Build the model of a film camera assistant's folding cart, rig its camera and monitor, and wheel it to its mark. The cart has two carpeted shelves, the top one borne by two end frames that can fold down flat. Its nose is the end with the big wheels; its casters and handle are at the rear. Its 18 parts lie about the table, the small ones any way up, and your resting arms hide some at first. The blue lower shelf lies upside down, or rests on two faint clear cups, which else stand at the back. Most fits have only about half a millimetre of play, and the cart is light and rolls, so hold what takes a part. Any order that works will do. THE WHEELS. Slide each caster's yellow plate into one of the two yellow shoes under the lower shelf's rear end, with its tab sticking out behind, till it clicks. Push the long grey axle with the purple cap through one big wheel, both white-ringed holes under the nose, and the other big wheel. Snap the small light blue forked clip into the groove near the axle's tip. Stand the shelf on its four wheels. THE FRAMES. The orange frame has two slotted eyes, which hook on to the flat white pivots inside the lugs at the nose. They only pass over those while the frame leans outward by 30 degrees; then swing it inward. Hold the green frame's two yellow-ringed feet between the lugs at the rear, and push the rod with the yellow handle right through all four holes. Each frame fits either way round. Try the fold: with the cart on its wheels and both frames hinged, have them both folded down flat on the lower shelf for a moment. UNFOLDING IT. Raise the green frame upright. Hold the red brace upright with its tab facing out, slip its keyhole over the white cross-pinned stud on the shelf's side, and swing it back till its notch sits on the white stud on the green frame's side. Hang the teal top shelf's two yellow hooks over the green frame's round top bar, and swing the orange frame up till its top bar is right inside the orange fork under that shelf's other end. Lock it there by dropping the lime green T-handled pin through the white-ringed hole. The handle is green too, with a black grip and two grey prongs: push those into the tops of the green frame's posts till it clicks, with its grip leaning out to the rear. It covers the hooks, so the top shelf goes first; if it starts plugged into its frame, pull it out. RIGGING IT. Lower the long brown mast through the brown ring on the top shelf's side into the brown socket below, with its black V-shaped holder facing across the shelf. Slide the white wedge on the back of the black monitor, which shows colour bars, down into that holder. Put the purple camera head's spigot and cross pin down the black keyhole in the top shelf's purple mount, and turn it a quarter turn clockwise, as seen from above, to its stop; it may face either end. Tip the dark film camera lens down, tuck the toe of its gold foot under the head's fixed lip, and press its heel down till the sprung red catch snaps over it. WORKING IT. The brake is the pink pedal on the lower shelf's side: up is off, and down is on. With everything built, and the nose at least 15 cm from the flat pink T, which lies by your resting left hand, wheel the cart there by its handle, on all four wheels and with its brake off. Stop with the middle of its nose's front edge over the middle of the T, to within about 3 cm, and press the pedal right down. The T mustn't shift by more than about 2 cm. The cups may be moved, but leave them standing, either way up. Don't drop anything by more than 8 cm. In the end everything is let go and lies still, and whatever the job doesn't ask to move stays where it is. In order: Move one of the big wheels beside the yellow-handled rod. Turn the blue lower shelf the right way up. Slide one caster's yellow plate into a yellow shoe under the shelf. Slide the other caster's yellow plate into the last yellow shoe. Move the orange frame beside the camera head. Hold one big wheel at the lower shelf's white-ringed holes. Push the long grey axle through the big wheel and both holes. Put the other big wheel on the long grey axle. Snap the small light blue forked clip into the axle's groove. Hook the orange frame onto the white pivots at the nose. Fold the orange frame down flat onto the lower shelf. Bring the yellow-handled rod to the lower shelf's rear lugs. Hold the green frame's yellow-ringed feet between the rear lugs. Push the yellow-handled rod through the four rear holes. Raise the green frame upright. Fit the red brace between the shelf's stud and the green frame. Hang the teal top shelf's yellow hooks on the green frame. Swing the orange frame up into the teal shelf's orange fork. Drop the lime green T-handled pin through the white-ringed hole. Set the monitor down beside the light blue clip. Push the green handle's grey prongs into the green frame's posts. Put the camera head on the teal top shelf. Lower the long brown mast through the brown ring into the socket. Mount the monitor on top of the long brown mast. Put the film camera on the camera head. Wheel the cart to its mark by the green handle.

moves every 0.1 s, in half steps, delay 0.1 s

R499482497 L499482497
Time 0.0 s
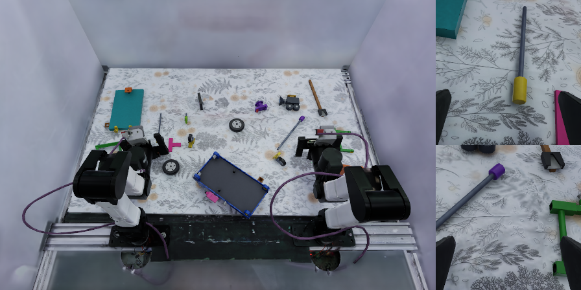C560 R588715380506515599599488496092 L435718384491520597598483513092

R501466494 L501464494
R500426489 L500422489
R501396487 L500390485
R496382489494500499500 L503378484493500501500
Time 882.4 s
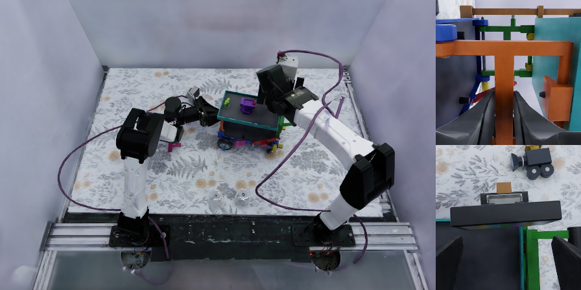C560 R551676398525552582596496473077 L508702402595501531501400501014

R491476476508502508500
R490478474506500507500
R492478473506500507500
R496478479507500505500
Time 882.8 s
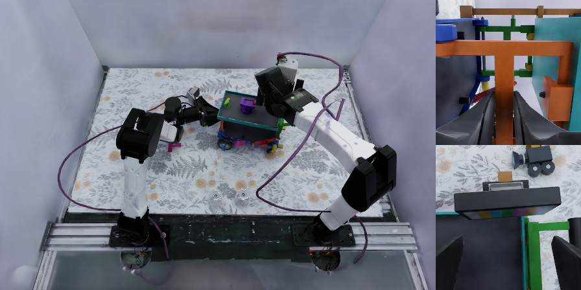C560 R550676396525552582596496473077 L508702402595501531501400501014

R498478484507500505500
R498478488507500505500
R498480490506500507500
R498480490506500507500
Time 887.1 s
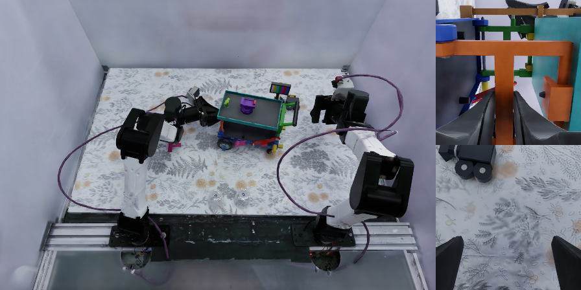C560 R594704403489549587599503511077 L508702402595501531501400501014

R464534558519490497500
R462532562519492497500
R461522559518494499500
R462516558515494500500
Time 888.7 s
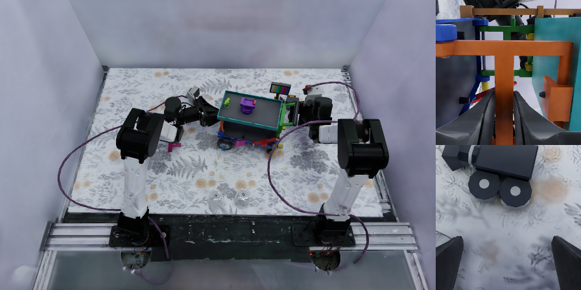C560 R581726417487547587599501514077 L508702402595501531501400501014

R491460531514494504500
R490462528514494504500
R490464528514494504500
R490464528514494504500
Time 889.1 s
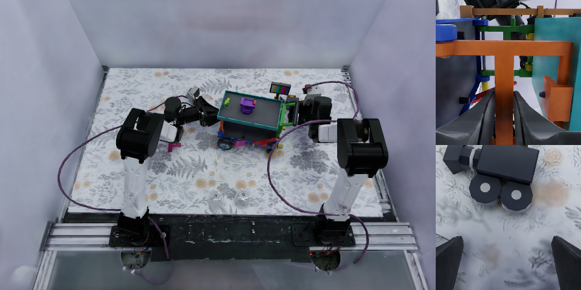C560 R581726418487547588599501514077 L508702402595501531501400501014

R492468525512496503500
R494478515508496501500
R494492504
R496500500
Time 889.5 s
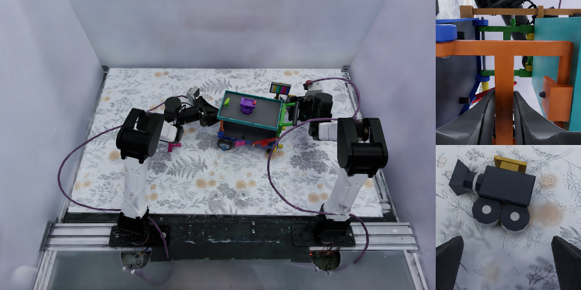C560 R581721421486542590599501515077 L508702402595501531501400501014

hold
hold
hold
hold
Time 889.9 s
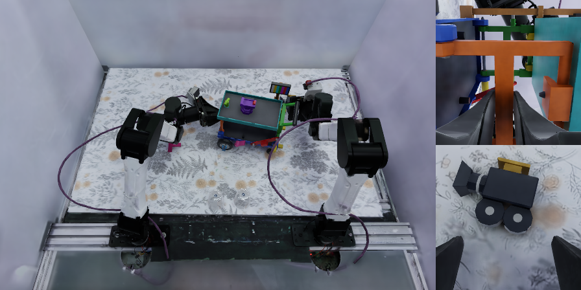C560 R580721421485541590599501516077 L508702402595501531501400501014

R496512509500500500507
R492524523500500500507
R493522521500500500505
R490520522
R493512521
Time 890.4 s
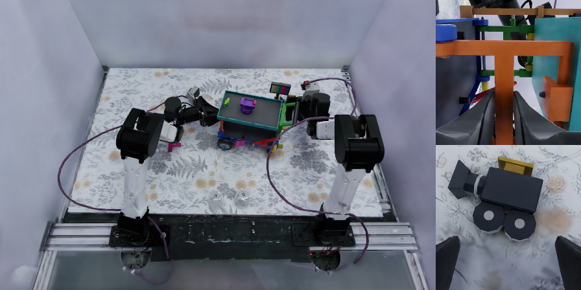C560 R580726424484543589599501517083 L508702402595501531501400501014

R493508525
R494510524
R498510514
R499506513
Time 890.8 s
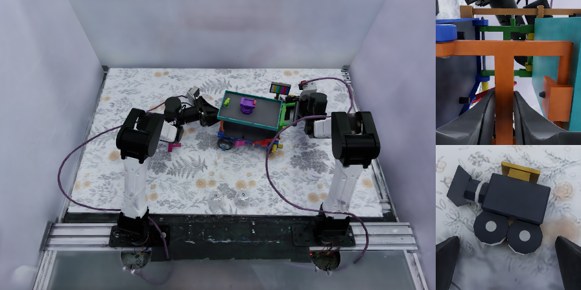C560 R578728427484542589598501518083 L508702402595501531501400501014

R500504515
R499506517
R499508517
R500506511
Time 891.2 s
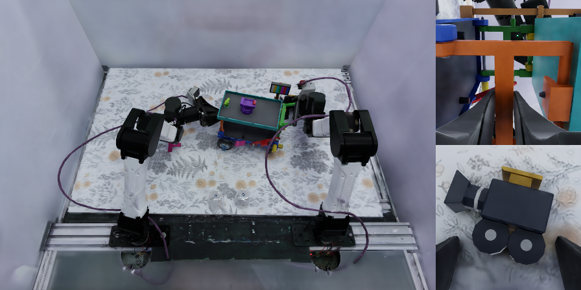C560 R578730429483542589598501518083 L508702402595501531501400501014

R502502505
hold
hold
hold
R502502501500502500460
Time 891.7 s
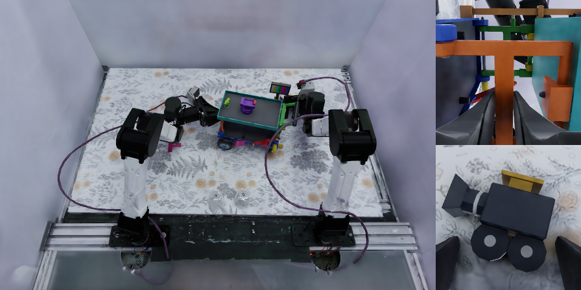C560 R578730430483541589598501518083 L508702402595501531501400501014

R502502501500502500460
R502502501498502499460
R501502498498502499460
R501502498498502499460
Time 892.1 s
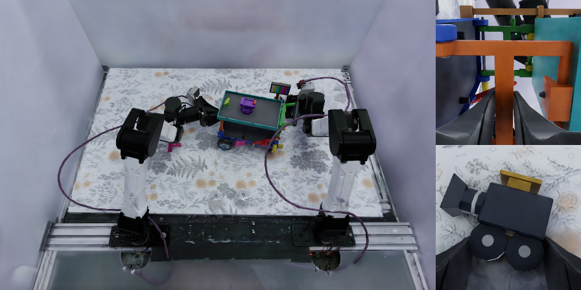C560 R578730430484541590599501517058 L508702402595501531501400501014

R501502498498500499460
hold
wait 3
R505482498
R507464499
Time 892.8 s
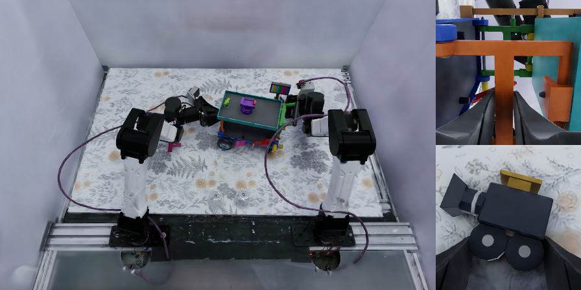C560 R578730430484541590599501517058 L508702402595501531501400501014

R530444487487502505490
R551424472474506509490
R565418461463508515490
R574418456459512519490
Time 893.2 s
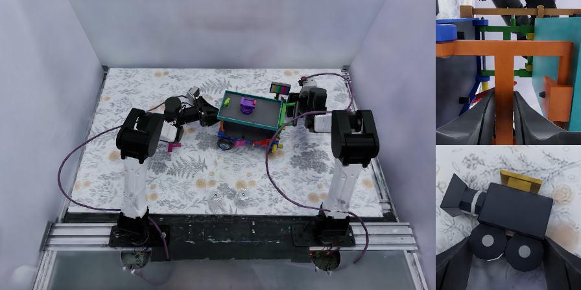C560 R582724428486550585599504514058 L508702402595501531501400501014

R560442443453512523490
R543472427443510526490
R528490416440508528490
R521488416440510528490
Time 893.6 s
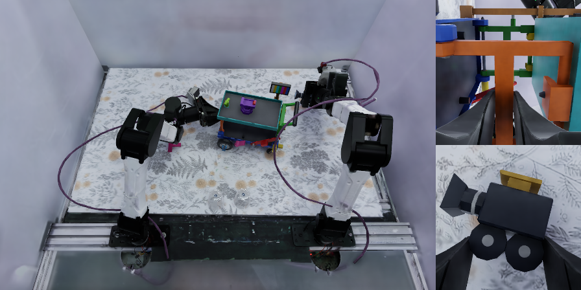C560 R593716424487566574599515504058 L508702402595501531501400501014

R519486415442512529490
R516490413441514531490
R509502408440516533490
R505514404437516534490
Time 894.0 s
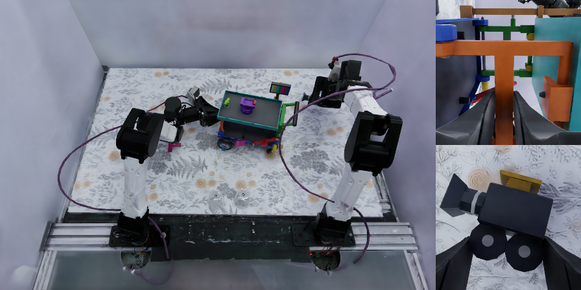C560 R597710416485579560597524493058 L508702402595501531501400501014

R500518400437518534490
R497512401437518534490
R493506401440520533490
R490504402442522534490
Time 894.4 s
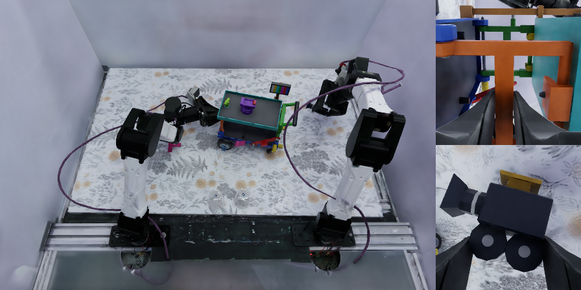C560 R599712406480590539592531477058 L508702402595501531501400501014

R484504401442522534490
R481504403441524535490
R478504405441524535490
R475504406441526535490
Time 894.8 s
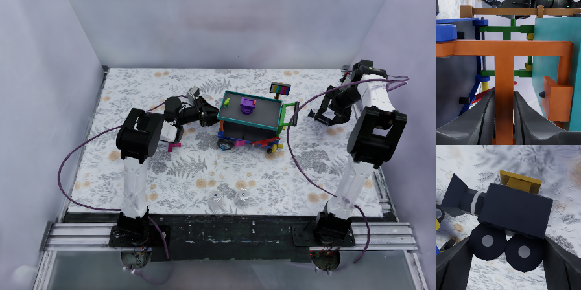C560 R599713396472594520585533460058 L508702402595501531501400501014

R471504407441526535490
R470500413444526534490
R472494429457522529490
R474494439462520527490
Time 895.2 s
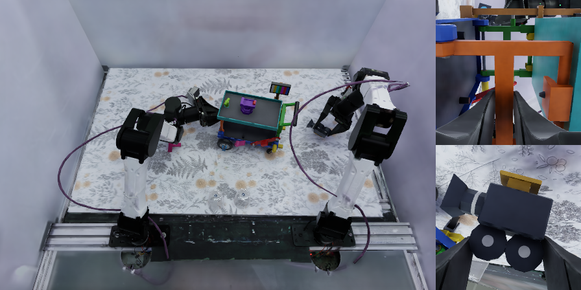C560 R597715387464593502577531444058 L508702402595501531501400501014

R476496446466518524490
R476500444466516524490
R477502448469514521490
R479506454472512519490
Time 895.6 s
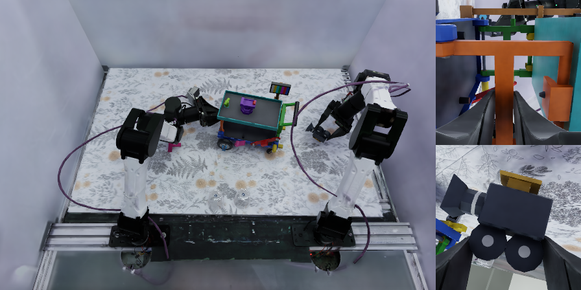C560 R596715384460592497572530438058 L508702402595501531501400501014

R479510458477510518490
R482514462479508517490
R484518462479508517490
R486518468482508516490
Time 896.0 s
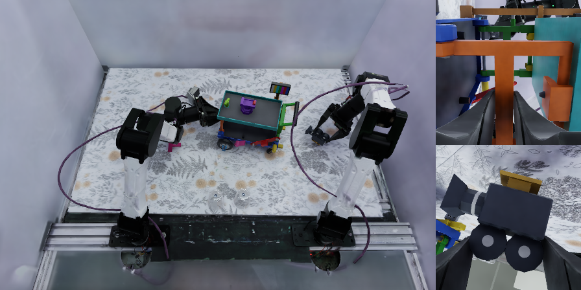C560 R595717382458591494571528435058 L508702402595501531501400501014

R487512470485508515490
R485508474487506514490
R487502475488506512490
R487502475488506512490
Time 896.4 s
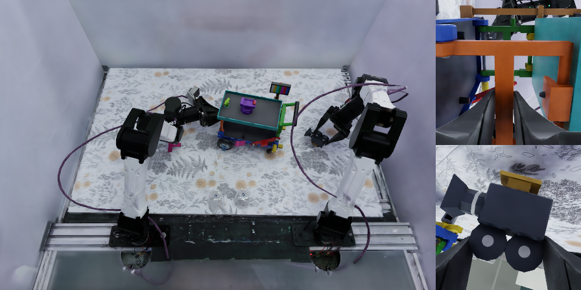C560 R595718381458590493570528435058 L508702402595501531501400501014

R485500474487506514490
R485500474487506514490
R488498477488506512490
R491496481490504509490
